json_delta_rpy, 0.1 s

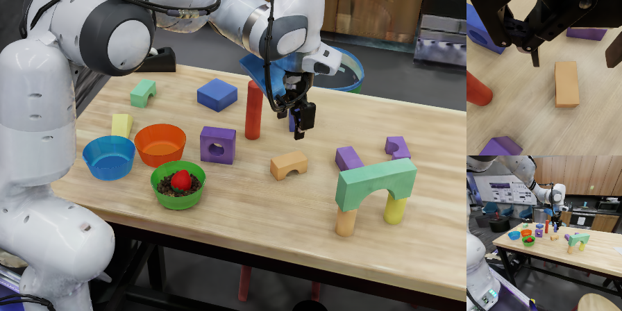R 569 -186 127, 0 2 -100, -63 -78 -2, 78. Camera -498 -585 983, 69 35 -64, 45 -89 0

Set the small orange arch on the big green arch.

{"arm": {"position": {"x": -0.1, "y": -0.1, "z": -2.5}}}
